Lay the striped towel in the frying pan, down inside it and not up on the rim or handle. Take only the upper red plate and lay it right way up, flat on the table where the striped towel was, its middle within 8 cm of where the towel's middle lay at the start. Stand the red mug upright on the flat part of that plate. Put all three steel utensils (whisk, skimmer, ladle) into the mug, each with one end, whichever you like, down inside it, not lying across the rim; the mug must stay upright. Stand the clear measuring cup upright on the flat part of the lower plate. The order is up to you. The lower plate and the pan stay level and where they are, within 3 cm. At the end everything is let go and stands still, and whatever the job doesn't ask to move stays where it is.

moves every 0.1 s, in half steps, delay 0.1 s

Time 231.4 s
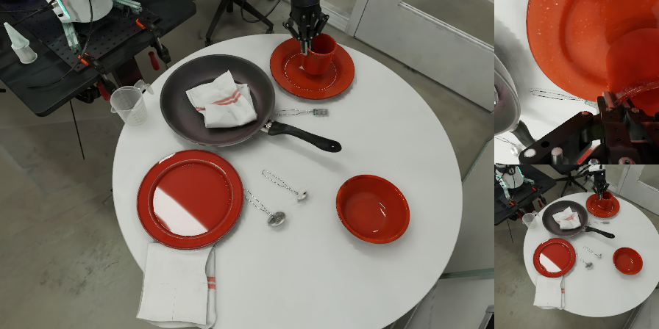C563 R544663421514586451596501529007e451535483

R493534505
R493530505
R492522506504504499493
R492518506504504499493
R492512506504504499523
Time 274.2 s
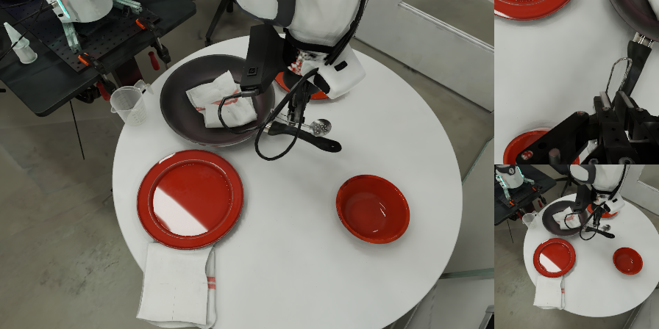C563 R526632351490599501504499600013e435537415

R527428631484418560490
R532430627479418559490
R543436622472418557490
R552442615466416556490
R560454612458416552490
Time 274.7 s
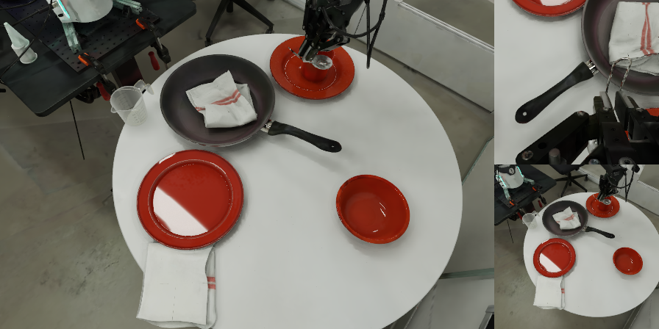C563 R533619381461589477449500586013e447538432

R566462610453416548490
R568480609449420542490
R565490608446422538490
R552512591450434530490
R542528576455444522490
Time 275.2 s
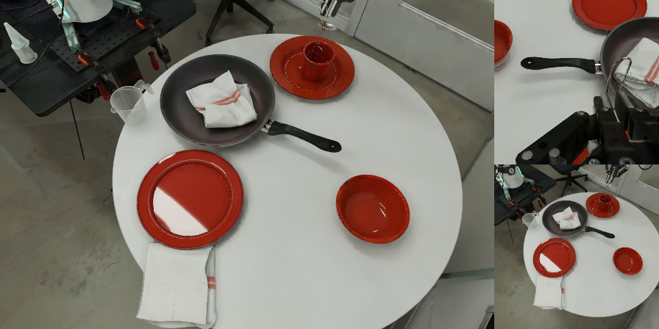C563 R547617407464566434412500548013e456541452

R535546559462454515490
R534558547467458509490
R532564534473466504490
R530564528477472499490
R522558514484482494490
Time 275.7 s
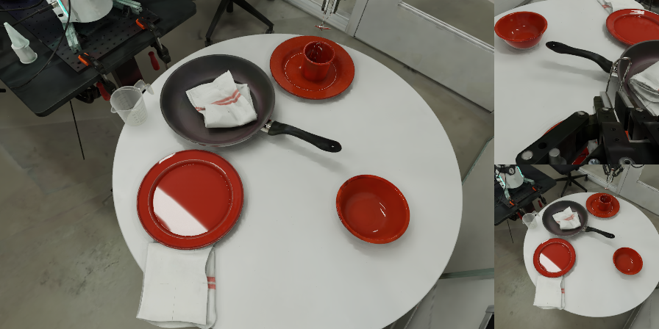C563 R551630419476551417403495525013e459546462

R518556502487490492490
R517552496490494490490
R517552493490496490490
R518554494492498489490
R519556496492498489490
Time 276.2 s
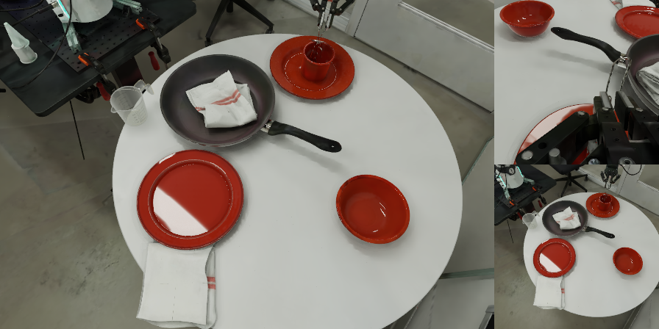C563 R550640420478549415403494521013e461551464

R524562500492498489490
R526566501492498489490
R528566505491498487490
R528566505491496487490
R528542502491496487490
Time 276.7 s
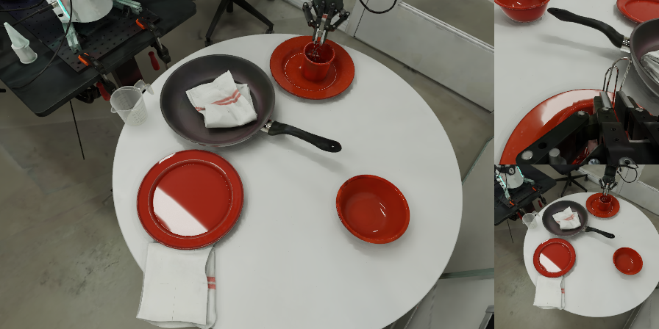C563 R550653420478549416403494522013e463558464

R527520500492496489490
R527502500492498489519
R526494499492498489519
R524492500492498489519
R522494499492498489512
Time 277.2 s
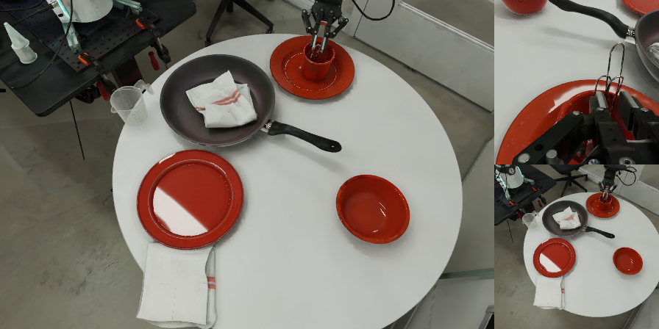C563 R551657421479548415402495521029e463563465

R517498500493498490500
R512502499495498493500
R506502498
R503502498
hold
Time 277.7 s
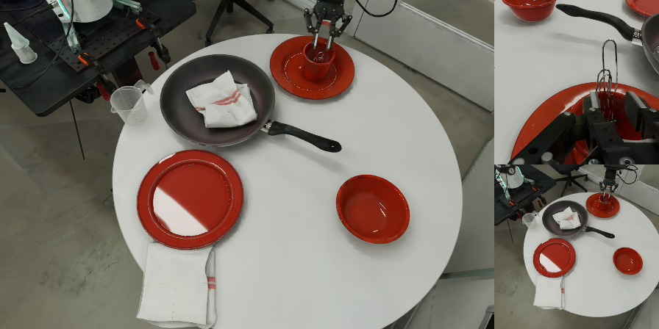C563 R553657421482546413402500521032e464564466

hold
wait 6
R503476525
R506452550
R471438545510510500512
R427430532519520499512
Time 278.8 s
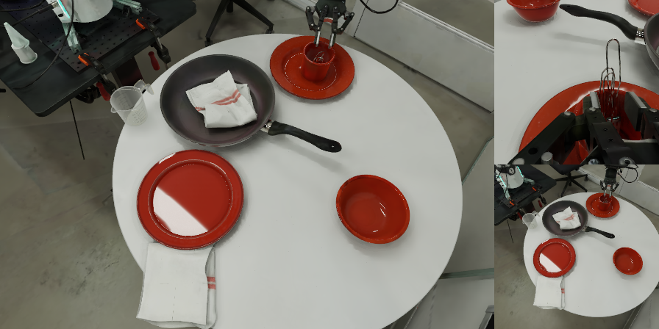C563 R555654424483547414402502520034e463561465

R374444492528532497510
R335460458535540494500
R310476437539542492500
R298484430542542490500
R293486437541540485500
